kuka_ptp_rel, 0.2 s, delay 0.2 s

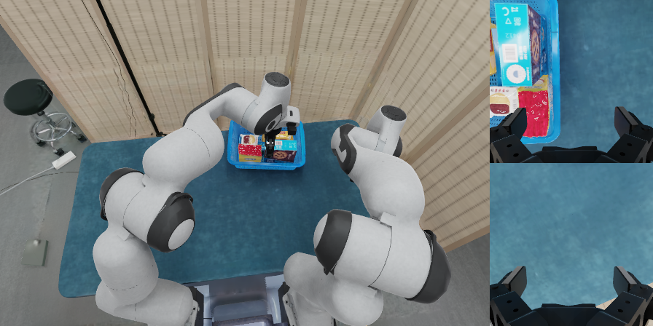R joints -28 -13 1 -141 0 128 -138, 400 -458 245, 0 0 -100, 91 -42 0, 85. L joints -15 15 -26 -99 8 113 7, 496 -138 300, 1 1 -100, -100 10 -1, 85. Camera -94 -15 1181, 51 -3 -86, -7 -100 0

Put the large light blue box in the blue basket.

R: GRIP(85.0)
L: PTP_REL {A1 0.13, A2 -2.99, A3 0.24, A4 -3.34, A5 -1.48, A6 0.71, A7 0.98}
L: GRIP(85.0)
